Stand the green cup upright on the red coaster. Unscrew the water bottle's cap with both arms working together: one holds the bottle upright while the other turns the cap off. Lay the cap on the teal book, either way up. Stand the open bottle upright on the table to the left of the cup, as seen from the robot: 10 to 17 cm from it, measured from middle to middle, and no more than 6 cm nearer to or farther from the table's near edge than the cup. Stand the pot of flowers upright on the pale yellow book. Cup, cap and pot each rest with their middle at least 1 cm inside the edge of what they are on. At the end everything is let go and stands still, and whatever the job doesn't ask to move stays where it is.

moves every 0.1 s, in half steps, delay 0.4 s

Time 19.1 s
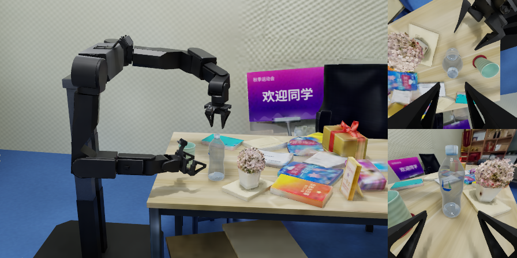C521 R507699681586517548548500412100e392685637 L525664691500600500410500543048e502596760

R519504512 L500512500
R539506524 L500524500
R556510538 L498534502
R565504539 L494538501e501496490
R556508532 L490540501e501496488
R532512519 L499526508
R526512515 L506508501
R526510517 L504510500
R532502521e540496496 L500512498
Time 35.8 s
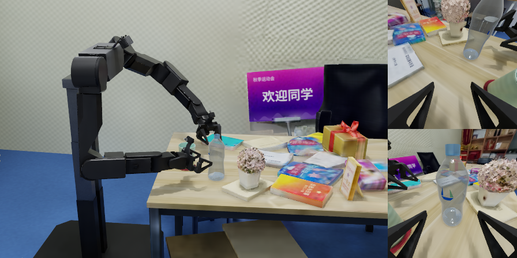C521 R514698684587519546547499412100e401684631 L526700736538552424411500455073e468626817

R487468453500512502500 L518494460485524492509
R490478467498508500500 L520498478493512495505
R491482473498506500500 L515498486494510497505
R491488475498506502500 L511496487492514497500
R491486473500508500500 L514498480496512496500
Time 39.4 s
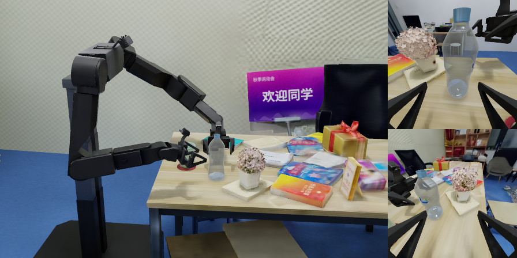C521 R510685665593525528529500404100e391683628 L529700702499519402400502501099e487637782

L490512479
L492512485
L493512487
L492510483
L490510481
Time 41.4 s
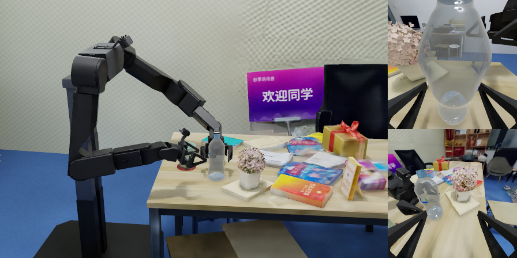C521 R510685665593525528529500404100e391683628 L526703689499517402400501502092e487641774

L500500500500500500489
L500500500500500500489
L499482508
L498466514
L495462547
L501472584502500498490
L505484586
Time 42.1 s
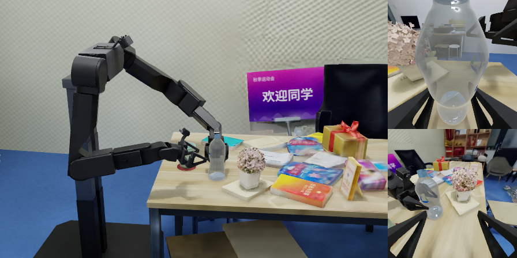C521 R510685665593525528529500404100e391683628 L526702689499518402400500501062e487641775

L502488578
L492488573500502498490
L489490584
L498498571
L491498569
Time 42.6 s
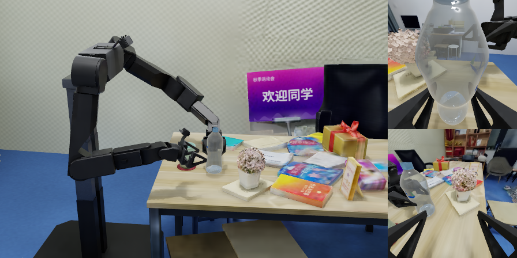C521 R510685665593525528529500404100e391683628 L523698699498517402400499502062e485638786

L479494571
L475496587
L484506572
L475508565e469496546
L461502567e461494552
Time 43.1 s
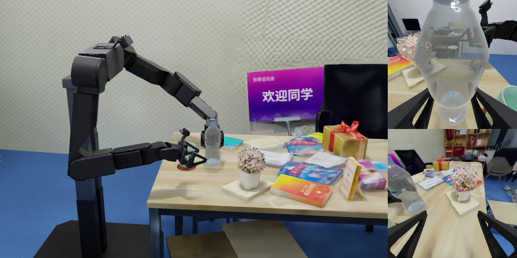C521 R510685665593525528529500404100e391683628 L521694712497515401400501503062e481635795

L460494581
L481498568
L476494559
L460494557
L447498572
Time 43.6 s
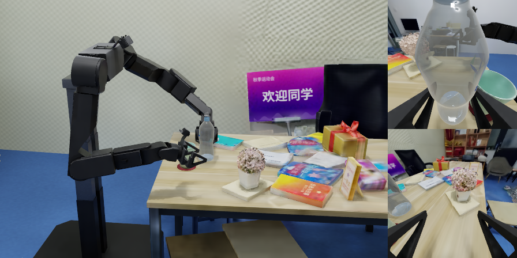C521 R510685665593525528529500404100e391683628 L514695726496516401400500504062e475632806

L467502564
L466502554
L457502549
L452508555504498502490
L463510552504496502490
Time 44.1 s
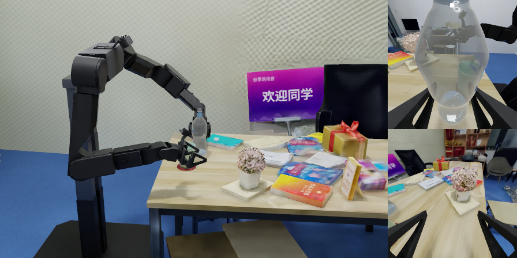C521 R510685665593525528529500404100e391683628 L506694740497516401400500503062e467629816

L474514535
L478522524
L479526526
L483526526
L490518521
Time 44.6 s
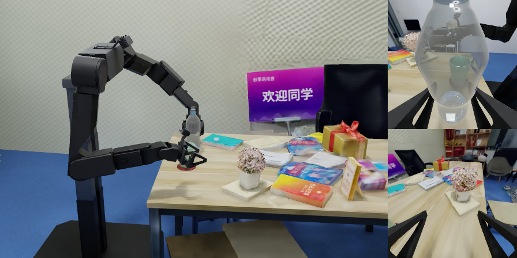C521 R510685665593525528529500404100e391683628 L499695748499516401400501501062e461626822

L494518519
L496520515e492508501
L494524515
L499520506
L504512502
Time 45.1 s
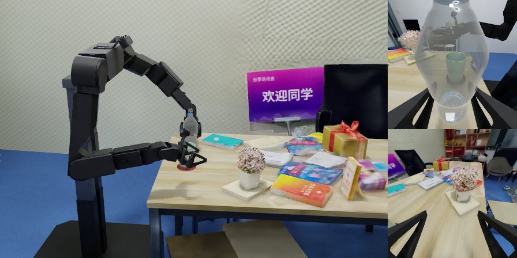C521 R510685665593525528529500404100e391683628 L496698750498515401400501502061e460628822

L502506502
L500504504
L500502504
L500502504
L500502504
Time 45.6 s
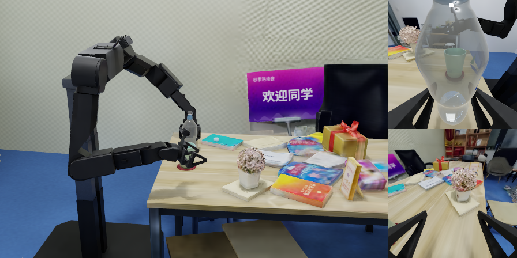C521 R510685665593525528529500404100e391683628 L495702752498516401400500502061e460630821

L500502504
L500502504
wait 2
L500500502502500500540
L500500504502500500540
L501494524500500500528
L501490544500500500508
L505488568
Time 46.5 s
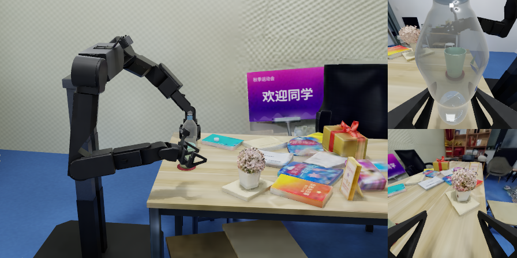C521 R510685665593525528529500404100e391683628 L495702752498517401400500502067e460630821

L507484588506496499500
L508486574506496499500
L511476561506498497500
L508462553
L508450559
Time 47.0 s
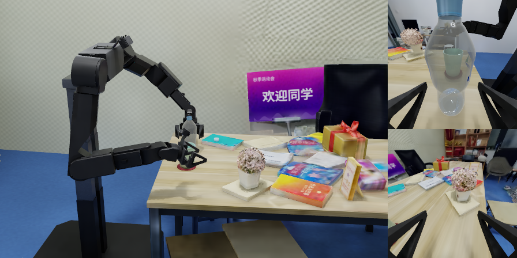C521 R510685665593525528529500404100e391683628 L494701758497514401400500503099e459628823

L507444562
L504460534
L501482512
L498494498
L498496500
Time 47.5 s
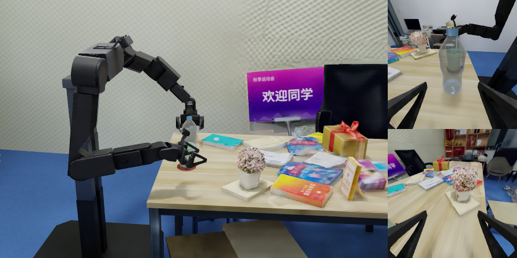C521 R510685665593525528529500404100e391683628 L495694772498516401400500502099e456621827

L498496500
L498496500
L500494502
L502494504
L500496504
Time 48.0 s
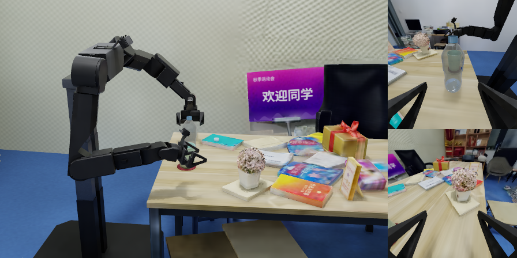C521 R510685665593525528529500404100e391683628 L495691775499517401400501502099e455618829

L500498504
hold
hold
hold
hold
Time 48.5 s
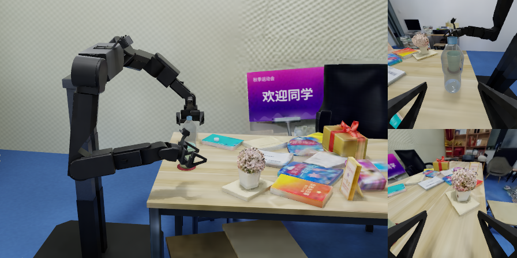C521 R510685665593525528529500404100e391683628 L495690775498517401400501502099e455618829

hold
hold
hold
hold
hold
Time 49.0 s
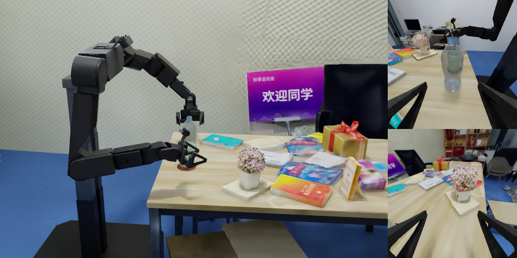C521 R510685665593525528529500404100e391683628 L495690775498517402400501502099e455617829

hold
hold
hold
hold
hold
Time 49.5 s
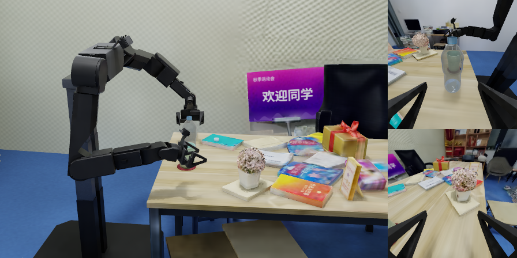C521 R510685665593525528529500404100e391683628 L495690775498517402400501502099e455617829

done
